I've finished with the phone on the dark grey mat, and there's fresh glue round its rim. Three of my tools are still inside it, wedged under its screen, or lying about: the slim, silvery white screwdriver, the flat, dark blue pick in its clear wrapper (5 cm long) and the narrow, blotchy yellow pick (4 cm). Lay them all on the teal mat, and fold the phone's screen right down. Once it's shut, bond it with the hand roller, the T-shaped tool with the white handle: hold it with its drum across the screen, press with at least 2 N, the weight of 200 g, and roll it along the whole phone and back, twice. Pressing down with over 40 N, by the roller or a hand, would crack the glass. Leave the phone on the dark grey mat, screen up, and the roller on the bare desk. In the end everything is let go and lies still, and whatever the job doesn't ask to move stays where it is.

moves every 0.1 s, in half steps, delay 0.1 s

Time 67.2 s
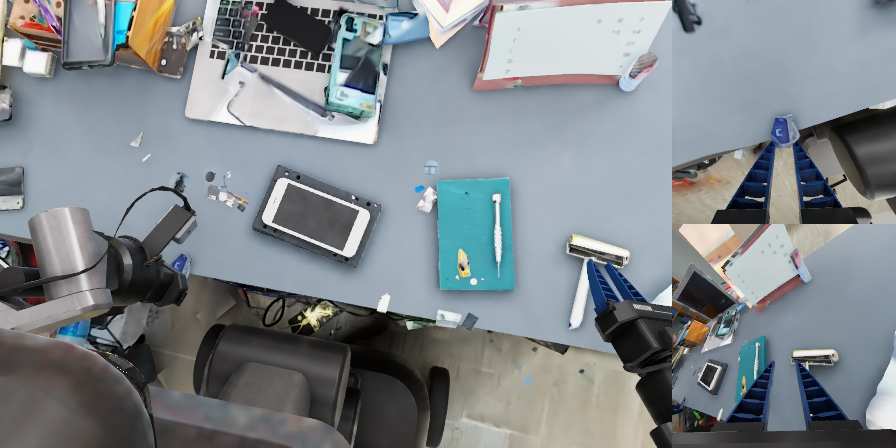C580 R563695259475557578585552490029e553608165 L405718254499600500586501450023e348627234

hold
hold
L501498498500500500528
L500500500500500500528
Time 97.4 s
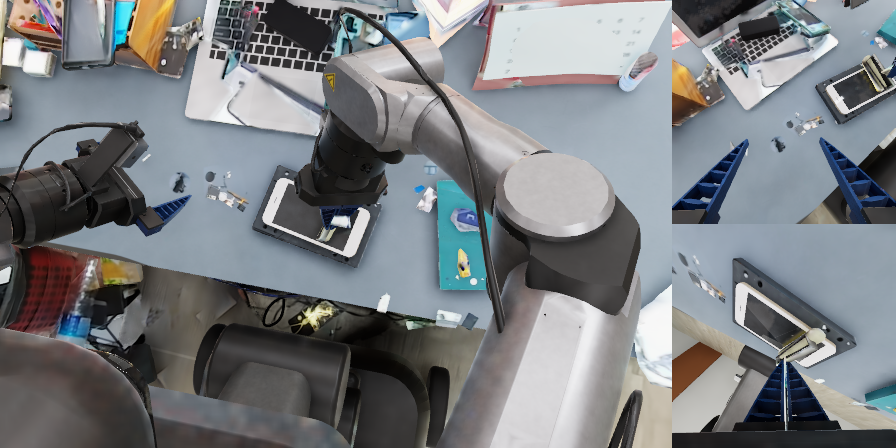C580 R471703273468584455591539509003e525611259 L411694293543581539568500426100e333605235

R503510518e491490510
R506510514
R507510511
R508510509
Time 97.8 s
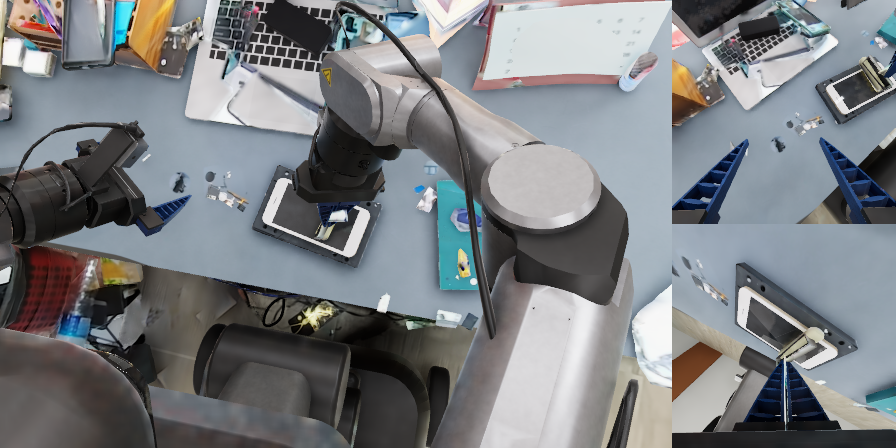C580 R470704274468584455591540509003e523610260 L411694293543581539568500426100e333605235

R508508509
R508508509
R508510509
R508510509
R510508509
R510508509
R508508507
R508508507
R508510509
R510510509
R505500504503502499490
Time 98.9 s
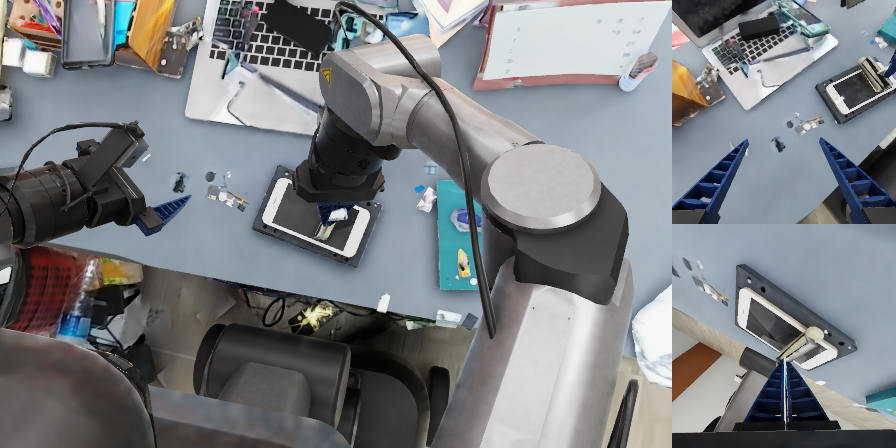C580 R470704274468584456591540509003e524610260 L411694293543581539568500426100e333605235

R502490501
R511490493505500506498
R521492488506498514499
R529498482504500520499
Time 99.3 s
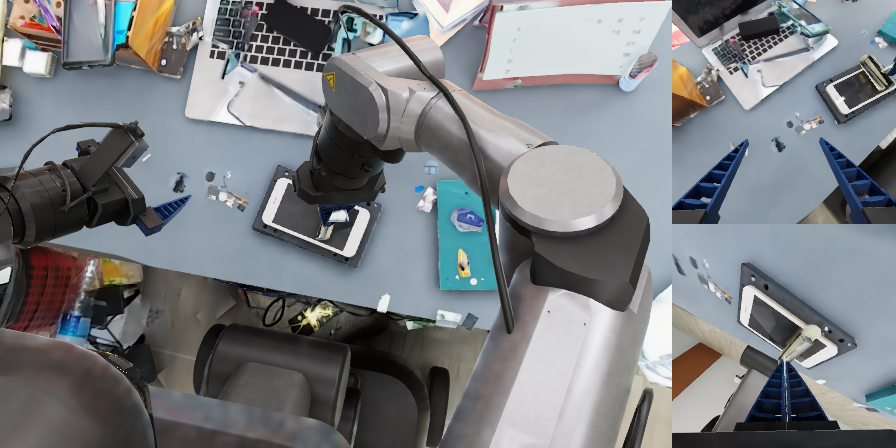C580 R471702273466584458590542510002e528609259 L411694293543581539568500426100e333605235

R528502479504500520499
R530504478504500520499
R528502479504500520499
R521502488503502511499
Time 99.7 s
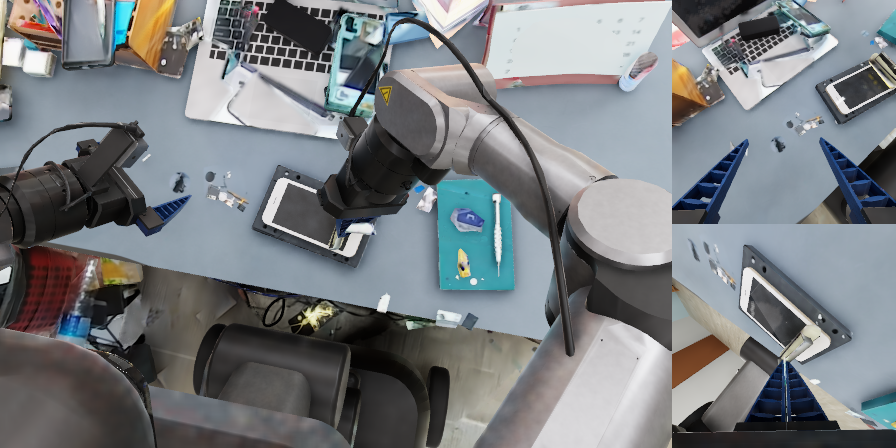C580 R476702269454579460582555514002e538611252 L411694293543581539568500426100e333605235

R516502490503502511499
R514502490504500514499
R521506488503502511499
R513502494501502509499
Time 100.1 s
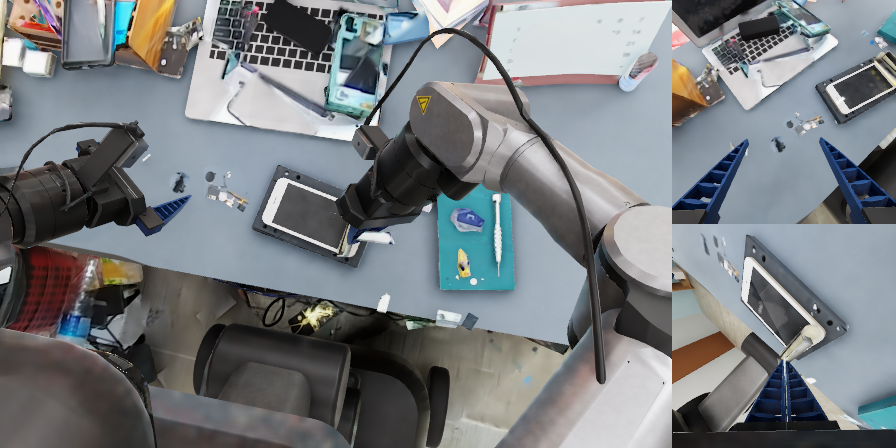C580 R479702267447576461577562516002e542612248 L411694293543581539568500426100e333605235

R507506498
R504510499
R503512499
R501508498
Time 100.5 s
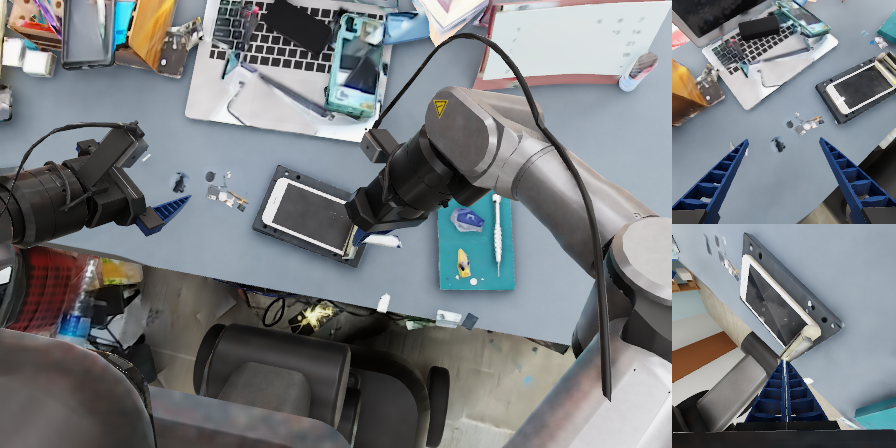C580 R481703266445574462575564515002e544613246 L411694293543581539568500426100e333605235

R503508497499500497499
R506510495
R508512496
R508512496
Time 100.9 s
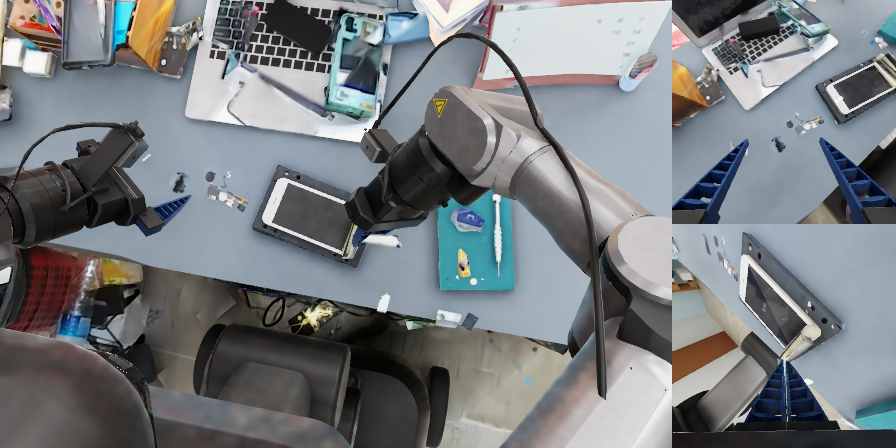C580 R481704267445574461575564515002e543613246 L411694293543581539568500426100e333605235

R508510496
R508510496
R508510496
R508508496
R508508496
R508510496
R508510496
R508508496
R508508496
R508510496
R508510496
R508508496
R511510493501502496499
R515512492
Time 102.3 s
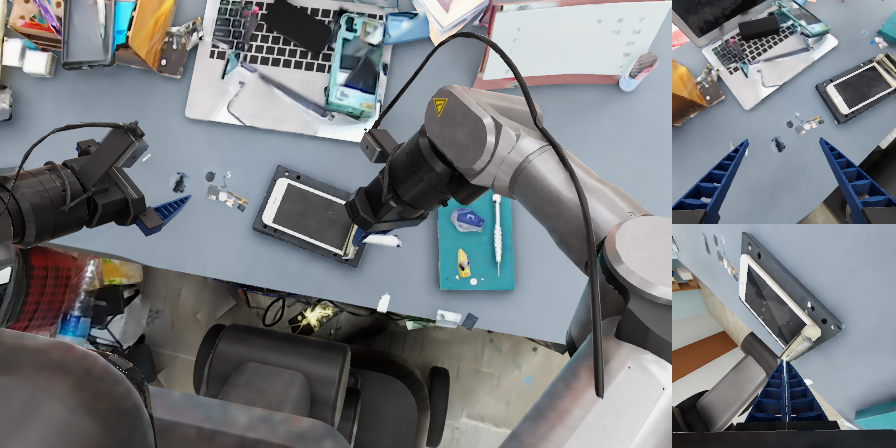C580 R481704267445574461575564515002e543613246 L411694293543581539568500426100e333605235

R501510498
R486508504500500500499
R481508507
R479508506
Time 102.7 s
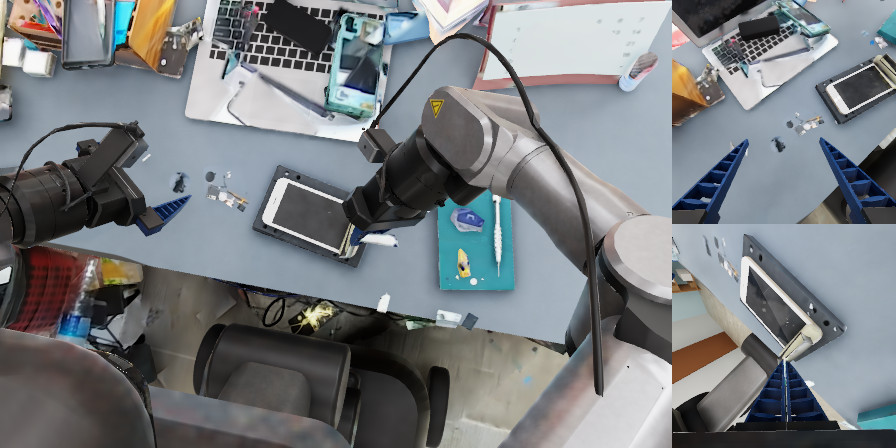C580 R479704267445574462575564515002e542614247 L411694293543581539568500426100e333605235

R481508507502500501499
R481510507
R483510507
R483508507502502501499
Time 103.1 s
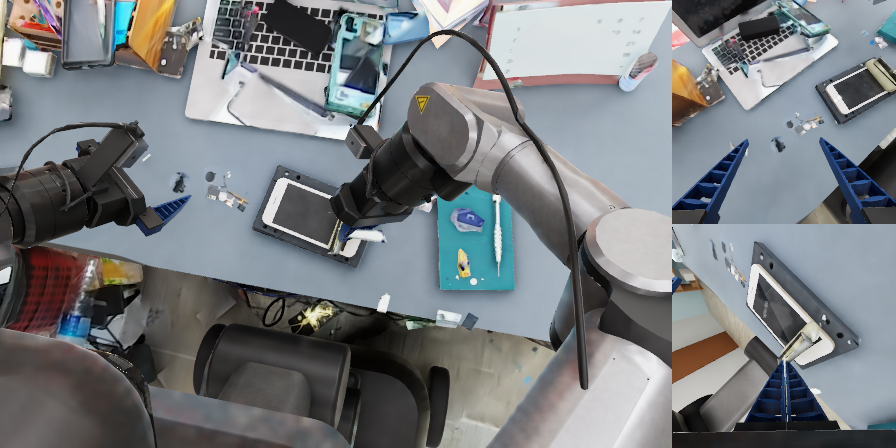C580 R475704269444573462574565516002e539615248 L411694293543581539568500426100e333605235

R483510507
R481510507502500501499
R481510508
R483510507502500501499
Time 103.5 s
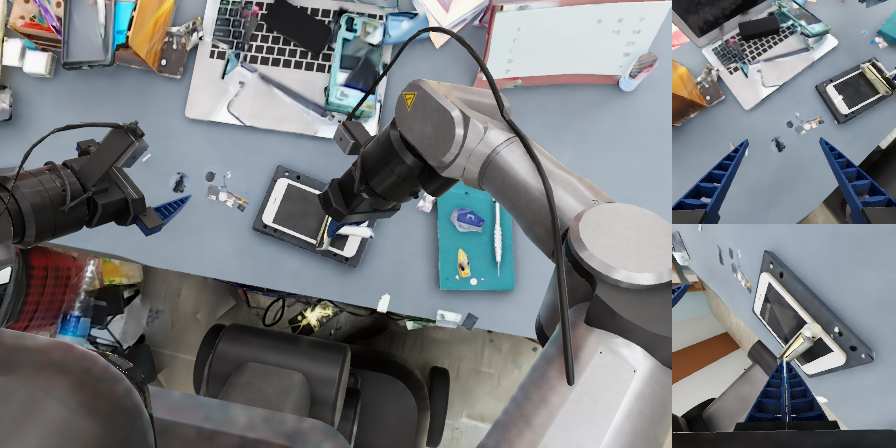C580 R471704270443573462573566516002e537616249 L411694293543581539568500426100e333605235

R483510507
R483510507
R483510507502502501499
R483510507
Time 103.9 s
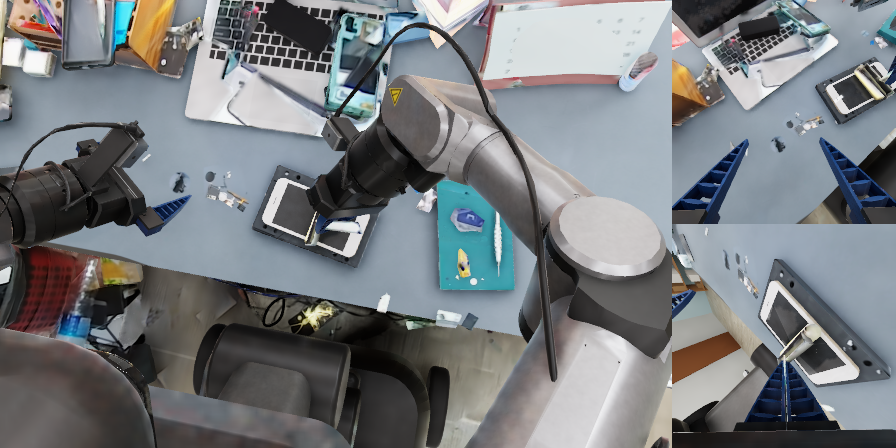C580 R466704272442572463572567516002e534617251 L411694293543581539568500426100e333605235

R483510507
R483510507502500501499
R483510507
R485510508
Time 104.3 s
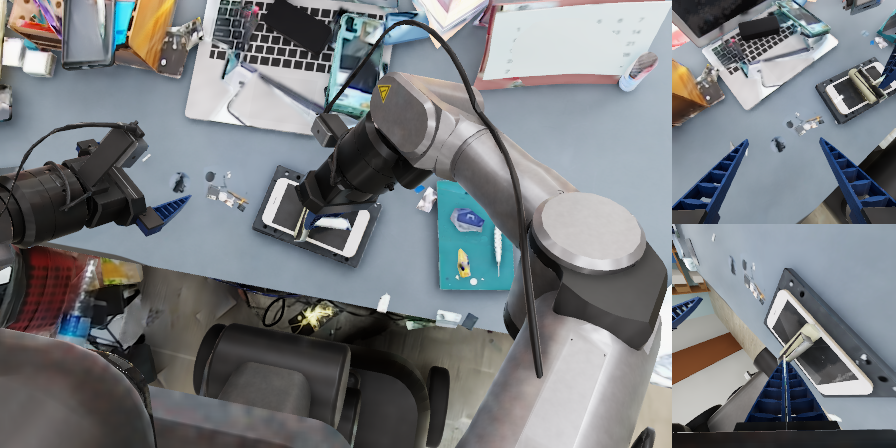C580 R462704273440571463571568516002e530617252 L411694293543581539568500426100e333605235

R485510508502500501499
R485510508
R485510508
R483510507502502501499
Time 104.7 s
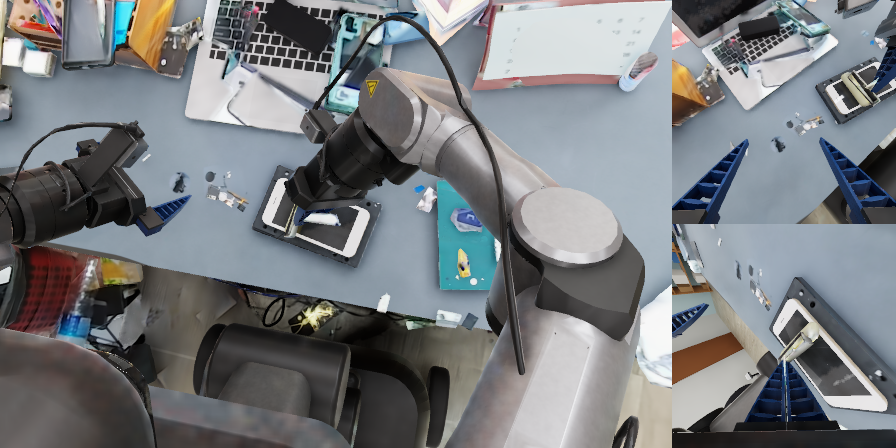C580 R458704275439571463570569517002e527618253 L411694293543581539568500426100e333605235

R485510508e484512497
R485510508
R483510507502502501499
R484510505
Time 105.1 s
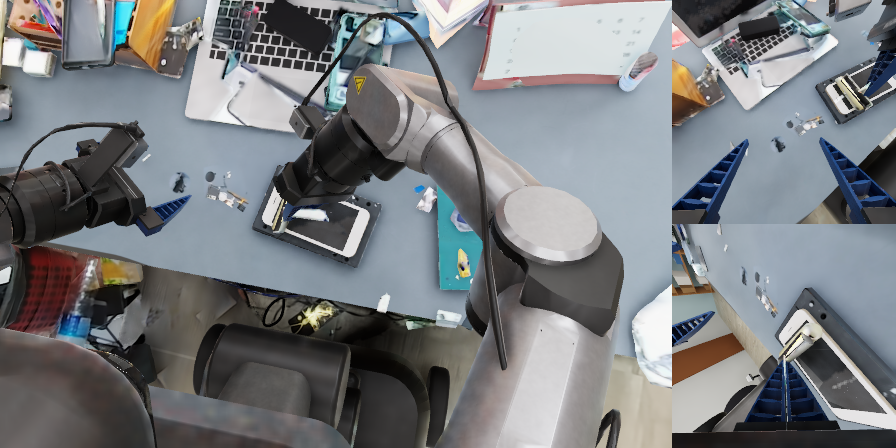C580 R454704277438570464569570517002e523620254 L411694293543581539568500426100e333605235

R486510506
R487510506
R492510506
R494510505502500501499
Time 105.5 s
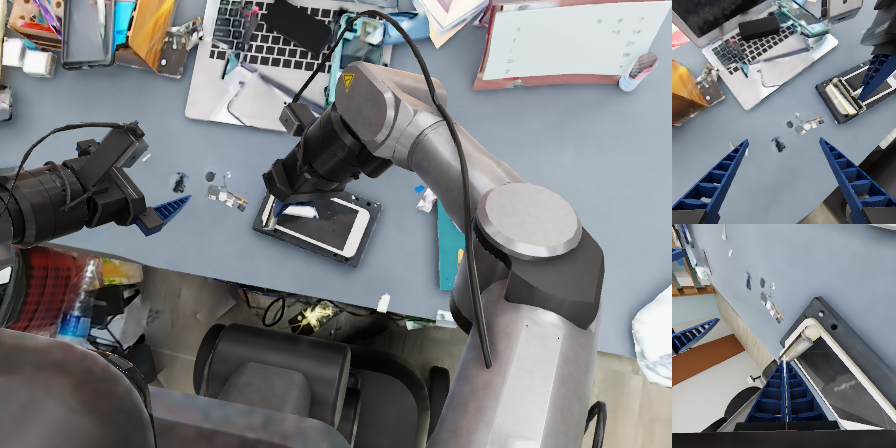C580 R450704278438570465569570517002e520620254 L411694293543581539568500426100e333605235

R494510505
R494510505
R495510503
R500510500
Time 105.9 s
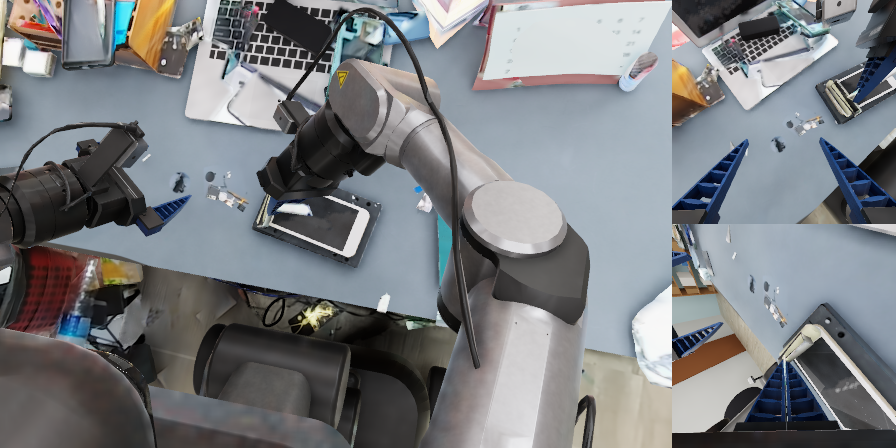C580 R448704279437569465568571518002e518620255 L411694293543581539568500426100e333605235

R504510499
R504510499
R504510499
R506510500
R506510500
R506510500
R506508500
R506508500
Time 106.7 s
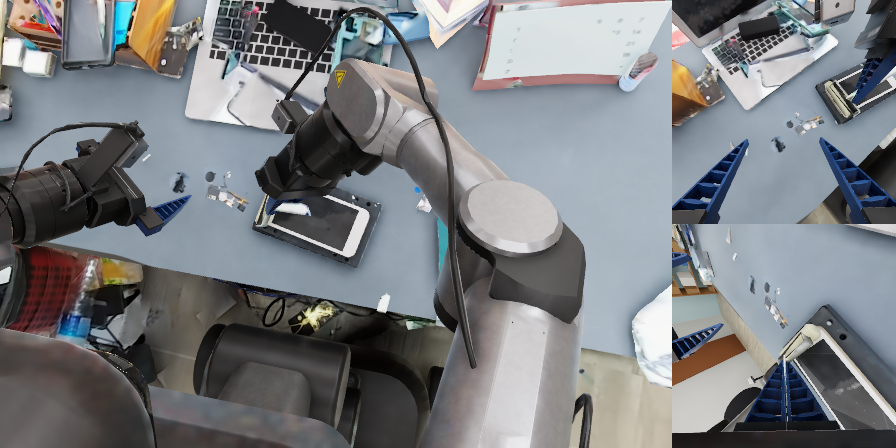C580 R448705279437569465568571518002e517620255 L411694293543581539568500426100e333605235

R506508500
R506510500
R506510500
R506508500
R516510497
R527514496499500496499
R532514493500500494499
R534514492500500494499
R534514492500500494499
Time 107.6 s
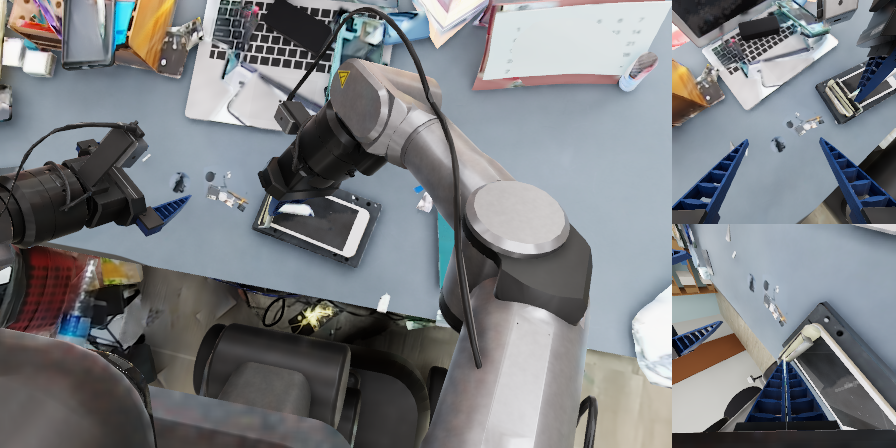C580 R449704278437569464568571518002e518620255 L411694293543581539568500426100e333605235

R532514491500502494499
R533514489498502493499
R533514489500500494499
R533514489
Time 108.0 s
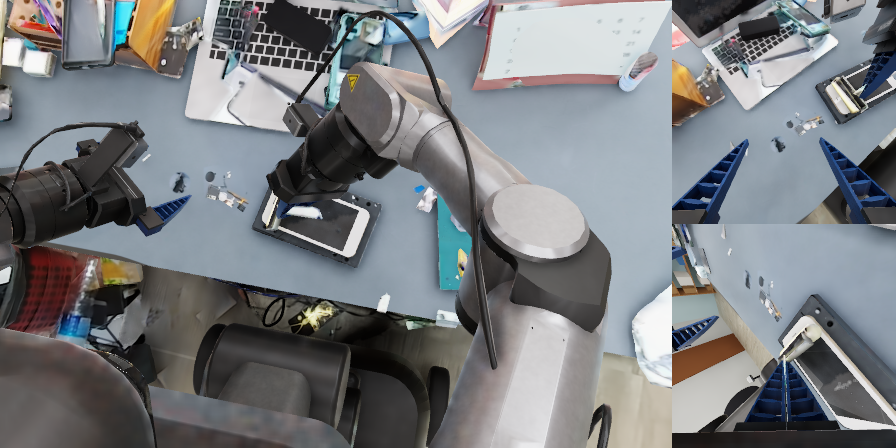C580 R452704277438570464569570518002e522620254 L411694293543581539568500426100e333605235

R533514489
R533514489498500493499
R533514489498502493499
R533514489498500493499
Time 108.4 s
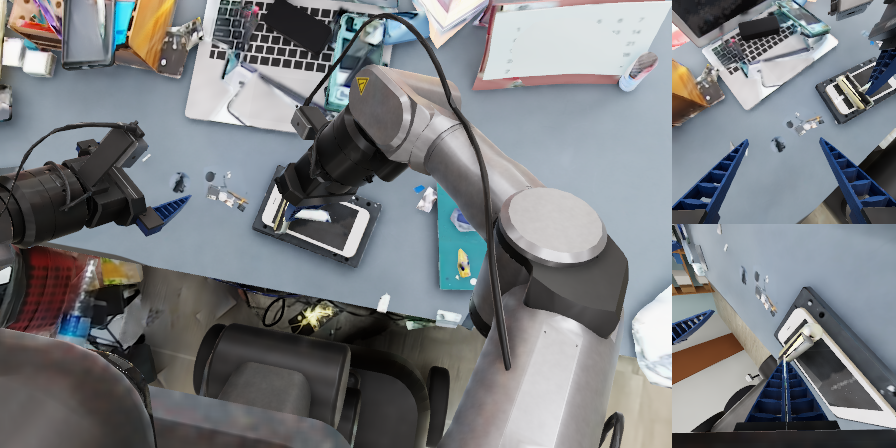C580 R456704276439570464570570518002e525619253 L411694293543581539568500426100e333605235

R533514489
R533514488
R533514488
R533514488500502494499
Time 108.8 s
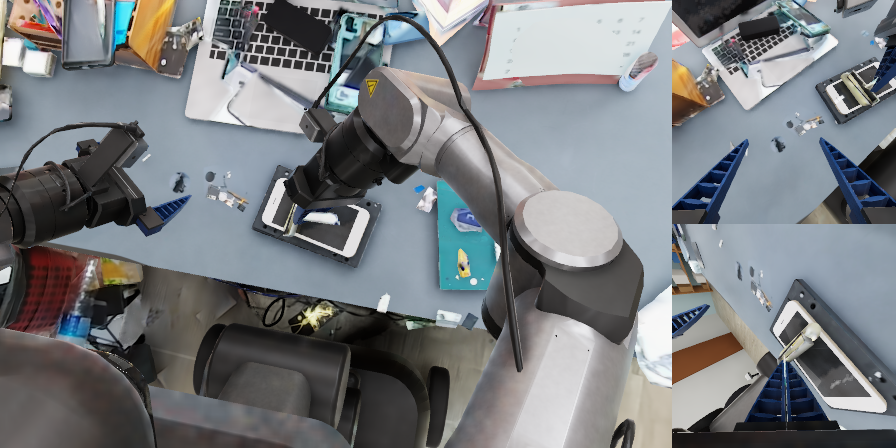C580 R459704275439571464570569517002e527619252 L411694293543581539568500426100e333605235

R531514489498500493499
R531514487498500493499
R531514489
R533514488
